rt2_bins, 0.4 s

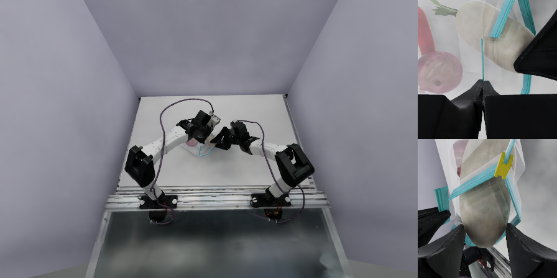R 304 -9 115, 42 73 -54, -14 -53 -83, 46. L 314 53 146, 42 -29 -86, -66 -75 -7, 1. Camera -152 13 951, 50 1 -87, -1 -100 -2

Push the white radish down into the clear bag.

0 128 128 128 128 128 127 153 128 129 129 128 128 127 255
